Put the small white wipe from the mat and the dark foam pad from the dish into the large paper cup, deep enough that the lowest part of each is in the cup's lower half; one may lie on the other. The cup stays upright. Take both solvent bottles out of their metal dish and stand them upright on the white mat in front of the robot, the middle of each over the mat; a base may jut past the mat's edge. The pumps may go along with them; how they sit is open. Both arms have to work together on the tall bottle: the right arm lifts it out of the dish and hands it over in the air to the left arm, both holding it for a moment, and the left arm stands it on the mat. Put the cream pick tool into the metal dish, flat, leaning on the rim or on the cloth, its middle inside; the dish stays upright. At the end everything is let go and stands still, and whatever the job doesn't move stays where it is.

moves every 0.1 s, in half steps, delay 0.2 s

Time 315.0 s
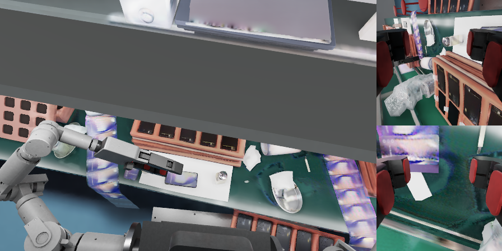C566 R677766345516599501401516494106e656650276 L485729306584552484450585515106e347701283

hold
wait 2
R501502496e503500496
R506504487501506506500e512498487
R509508475502516512500e525498477
R515512460504524519500e537498463
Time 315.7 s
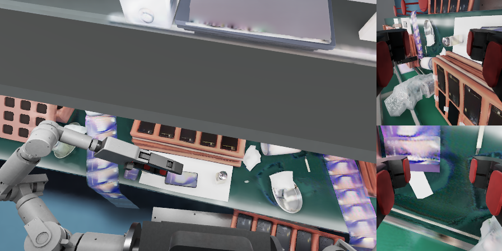C566 R676766344514599501401514495106e658648273 L485729306584552484450585515106e347701283

R513518449505530523500e547498448
R510522441506536529500e557502435
R500524437507542535500e561508423
R488524440509550541500e562514411
R477522443510554548500e562522399
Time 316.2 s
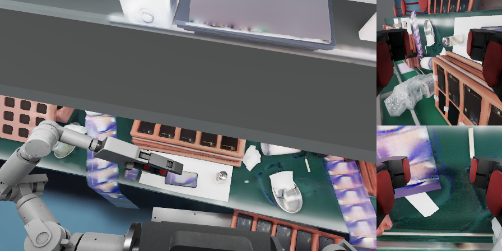C566 R679771330492600505403491524106e670649259 L485729306584552484450585515106e347701283

R466520449513558552500e557530389
R457514462513562556500e552540380
R451504477514566560500e542554380
R449496489514570564500e533562375
R451488506513568568500e522574382
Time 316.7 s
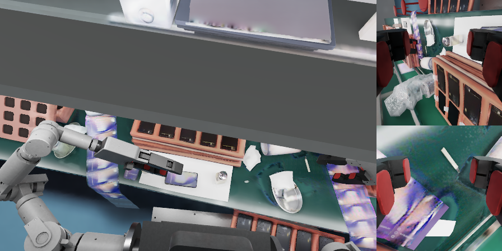C566 R670775318455584531445447564106e683659231 L485729306584552484450585515106e347701283

R460486511513568570500e511586386
R469478520513568572500e498588391
R483486520508566574500e487592403
R495486524506564573500e478590410
R499492526506560573500e471590428
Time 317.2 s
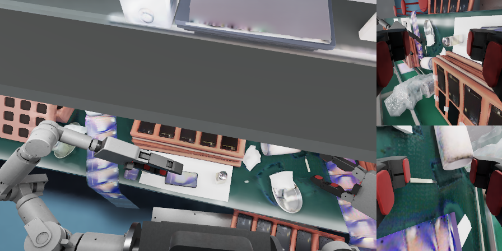C566 R660772321445543572532431565106e685680203 L485729306584552484450585515106e347701283

R503498523505554571500e464590437
R506506519503548567500e460584448
R503518510500542563500e459578456
R503524508499536556500e460568466
R499526508500530548500e465560477
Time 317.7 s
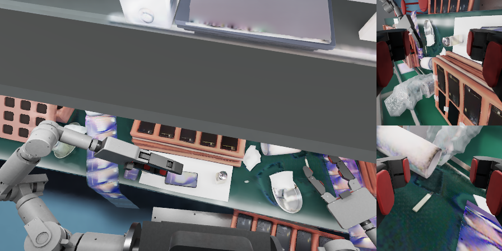C566 R660773326468512594589470534106e677702186 L485729306584552484450585515106e347701283

R495526505499524540500e470550484
R496520503500516528500e477534489
R498512502500508516500e486520496
R500502502499504506500e494506497
hold
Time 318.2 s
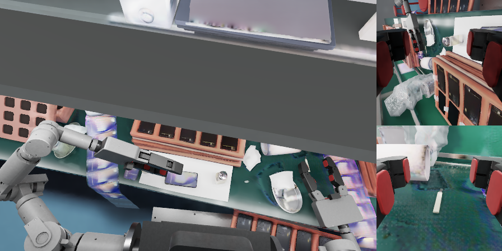C566 R658778327484505599599501516106e670713181 L485729306584552484450585515106e347701283

hold
hold
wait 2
R504520499e493520505
R504558501e482554518
R496566503e479560521
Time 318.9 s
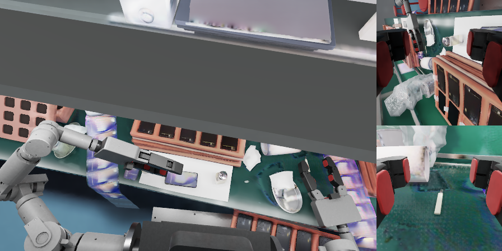C566 R660779327485505599599501515106e669716182 L485729306584552484450585515106e347701283

R491532505e490532515
R496506503
hold
hold
hold
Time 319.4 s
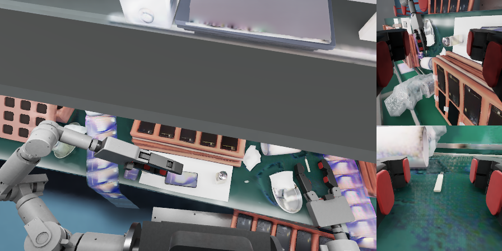C566 R659788328485506599599502515106e666723184 L485729306584552484450585515106e347701283

R500502500
R500504500
R500504500
R500504500
hold
R500504500
R500504500
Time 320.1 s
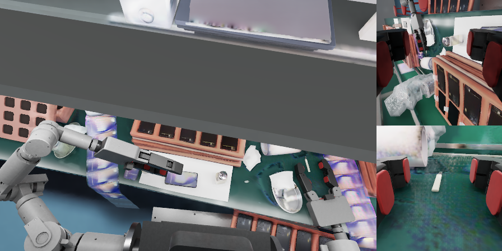C566 R659789328485506599599501515106e666723184 L485729306584552484450585515106e347701283

R498506500
R498506500
hold
R500502500
R500504500
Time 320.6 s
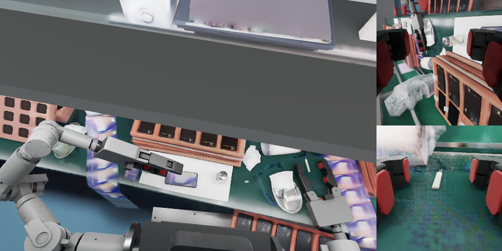C566 R659790328485506599599501515106e666724185 L485729306584552484450585515106e347701283

R500506500
R500506500
hold
R500500500
hold
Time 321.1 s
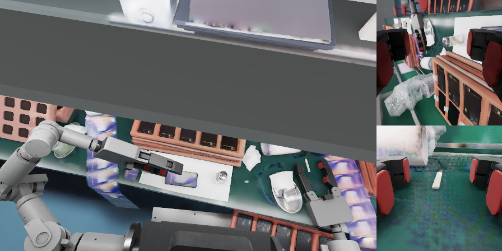C566 R659790328485505599599501515106e666725185 L485729306584552484450585515106e347701283

R500500498
hold
R500496500
R502494500
R500496502500500500474
R496498503500500500474
R494500503500500500487
R496500501500500500476
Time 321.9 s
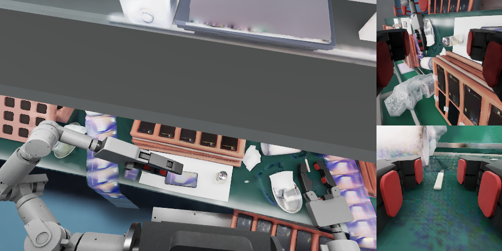C566 R658790328484505599599502515084e666724185 L485729306584552484450585515106e347701283

R498500500500500500476
R500502502500500498493
R500504500500500498505
R500502500500500500486
R498504500500500500496
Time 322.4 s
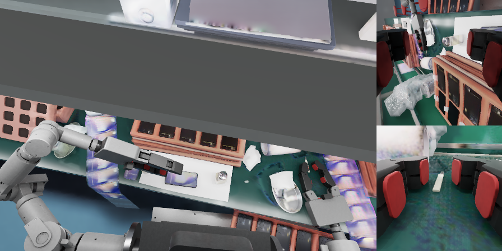C566 R658789328485505599599501515024e666725185 L485729306584552484450585515106e347701283

R500504500
R500504500500500500509
hold
R498502500500500500505
R500502500500500500495
